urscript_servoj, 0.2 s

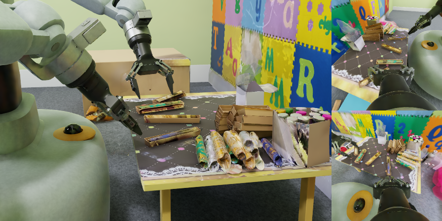R joints -71 46 -23 124 54 -31 49, 327 -76 42, 60 22 -77, 34 -94 0, 9. L joints 31 -26 34 -89 -29 8 46, 422 206 35, 15 -62 -77, -97 -23 -1, 101. Camera 229 -835 332, 20 93 -30, 98 -21 0
servoj([-1.2415, 0.8029, -0.4049, 2.1637, 0.9409, -0.5391, 0.8582]) # right
rq_move(232) # right
servoj([0.5472, -0.4590, 0.5912, -1.5462, -0.4996, 0.1349, 0.7958]) # left
rq_move(3) # left

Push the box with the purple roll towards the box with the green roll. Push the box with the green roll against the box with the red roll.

servoj([-1.2391, 0.8011, -0.4079, 2.1637, 0.9433, -0.5373, 0.8600]) # right
rq_move(233) # right
rq_move(1) # left
